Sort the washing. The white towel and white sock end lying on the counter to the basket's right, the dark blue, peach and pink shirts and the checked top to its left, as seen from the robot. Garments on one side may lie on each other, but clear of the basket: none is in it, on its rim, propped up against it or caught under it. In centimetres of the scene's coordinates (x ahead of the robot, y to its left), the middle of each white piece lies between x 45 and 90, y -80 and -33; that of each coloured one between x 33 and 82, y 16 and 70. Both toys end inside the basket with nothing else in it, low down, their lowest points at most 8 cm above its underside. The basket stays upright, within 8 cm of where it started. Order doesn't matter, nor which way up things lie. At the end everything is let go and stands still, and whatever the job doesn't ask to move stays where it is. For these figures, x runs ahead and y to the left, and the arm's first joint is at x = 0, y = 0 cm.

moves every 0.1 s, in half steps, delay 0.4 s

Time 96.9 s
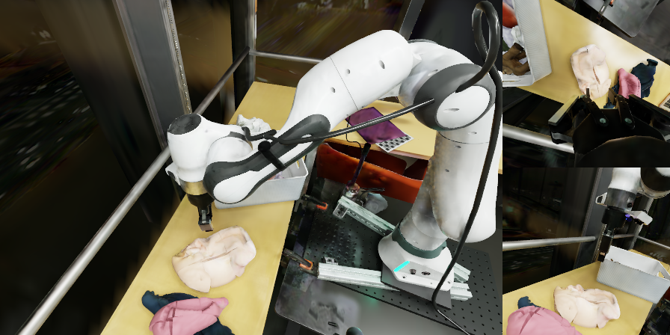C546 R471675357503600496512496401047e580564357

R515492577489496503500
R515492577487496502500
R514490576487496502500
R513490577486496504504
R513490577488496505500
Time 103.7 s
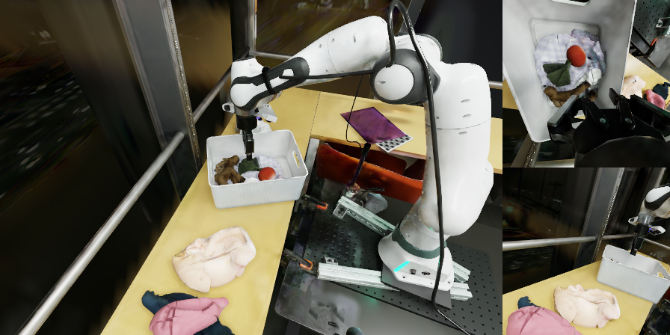C546 R499688431504596474512474404051e583572384

R501592485
R497586485
R491570488
R488560489
R486550492
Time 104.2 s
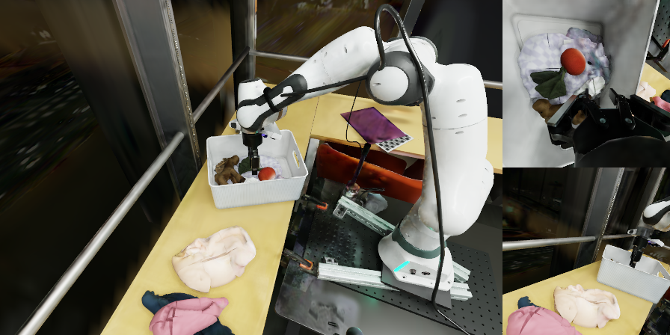C546 R504705427504596474512474404051e581574386

R486544492
R487540495
R487532495
R486530497
R486528497
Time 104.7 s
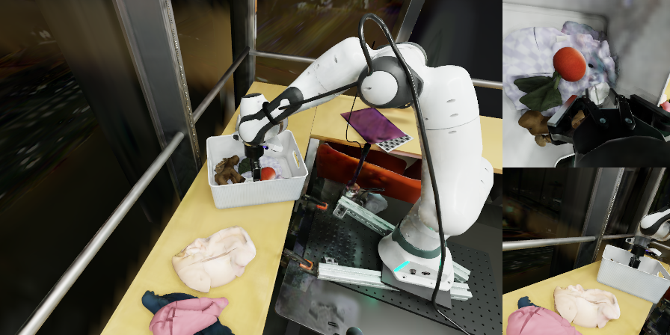C546 R505714424504596474512473404051e579577388

R486530497
R487532495
R486530497
R486524497502496501460
R487518500502496501460
